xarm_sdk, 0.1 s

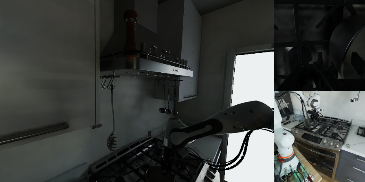R 483 218 130, -5 17 -98, -32 93 18, 55. Camera -6 688 703, 89 -45 -9, -45 -89 2
arm.set_servo_cartesian([482.9, 218.2, 130.2, 169.7, 0.3, -161.4])
arm.set_gripper_position(538)

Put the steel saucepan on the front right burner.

arm.set_servo_cartesian([481.2, 218.1, 130.4, 169.7, 0.0, -161.2])
arm.set_gripper_position(503)
